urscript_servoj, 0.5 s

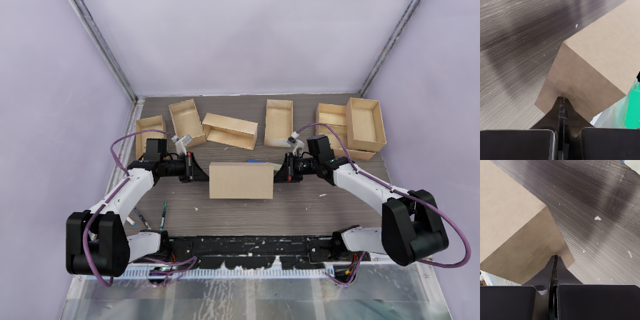R joints 18 77 39 -13 -42 25, 232 -95 102, 23 79 -58, 26 -62 -74, 0. L joints -3 72 40 -25 51 -14, 234 153 121, 29 -79 -54, -23 -60 77, 0. Camera -113 16 856, 49 2 -87, 0 -100 -3
servoj([0.3138, 1.3451, 0.6818, -0.2299, -0.7316, 0.4327]) # right
rq_move(255) # right
servoj([-0.0602, 1.2589, 0.6911, -0.4404, 0.8834, -0.2455]) # left
rq_move(255) # left

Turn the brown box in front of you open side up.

servoj([0.4279, 1.1215, 0.5338, 0.0733, -0.7600, -0.6939]) # right
servoj([-0.1567, 1.0034, 0.5081, -0.1683, 0.9447, 0.7791]) # left
